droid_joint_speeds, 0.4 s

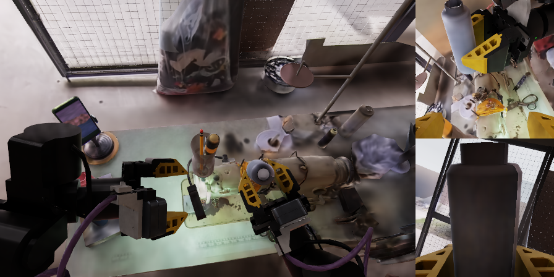R joints 19 40 49 13 -3 -21, 255 -137 473, 86 34 38, 21 -91 35, 37. L joints -18 91 131 -81 63 67, 227 1 485, 5 -95 -30, -88 10 -47, 57. Camera 106 -7 852, 50 -11 -86, -13 -99 5

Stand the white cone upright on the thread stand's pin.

[-0.58, 0.76, 0.79, -0.35, 0.03, 0.20, 0.74, 0.00, 0.01, 0.03, -0.02, 0.01, 0.01, 0.39]
